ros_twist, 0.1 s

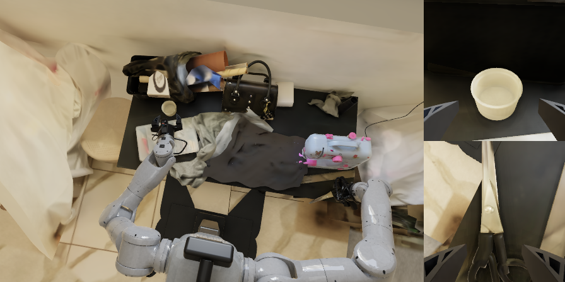R 348 -566 58, 0 5 -100, 87 50 2, 52. L 545 317 84, 83 24 -51, 28 -96 0, 89. Camera 191 17 1248, 23 5 -97, 20 -98 0

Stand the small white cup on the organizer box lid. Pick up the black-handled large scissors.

right_twist: {linear: {x: 0.000, y: -0.003, z: -0.079}, angular: {x: 0.00, y: 0.00, z: 0.00}}
right_gripper: {position: 0.054}
left_twist: {linear: {x: 0.125, y: 0.039, z: -0.102}, angular: {x: 0.00, y: 0.00, z: 0.00}}
left_gripper: {position: 0.090}
